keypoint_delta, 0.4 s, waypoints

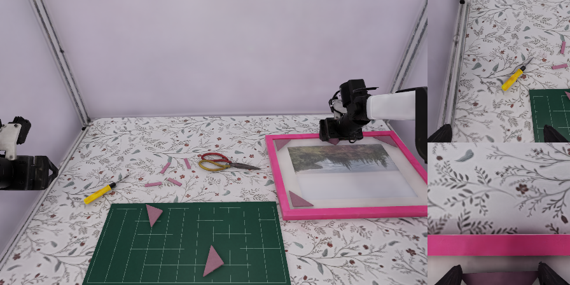R 363 597 731, -2 82 57, 100 1 2, 70. L -410 429 435, 4 72 70, 100 -1 -5, 84. Camera 635, -3 64 77, 100 5 0

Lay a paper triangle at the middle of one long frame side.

R501496502508498507499496504 L500500500505499500496500500
